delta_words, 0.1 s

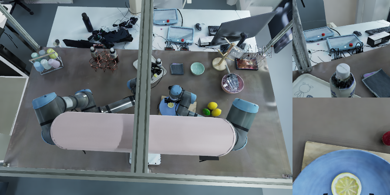R 210 1535 521, 0 100 0, 100 0 -4, 67. L 66 1394 817, 34 57 74, 91 0 -42, 87. Camera 1608, -1 94 35, 100 1 0

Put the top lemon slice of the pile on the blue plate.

R left 1 up 2 away 1 tipaway 0 open 1 L open 1
